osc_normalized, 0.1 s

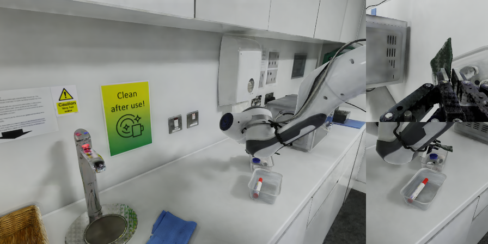R 592 -184 118, -3 -84 -55, -17 54 -82, 12. Camera 143 647 523, 76 -58 -30, -61 -79 -1

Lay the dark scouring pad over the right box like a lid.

[-0.010, 0.015, -0.037, -0.005, -0.001, 0.000, 0.55]
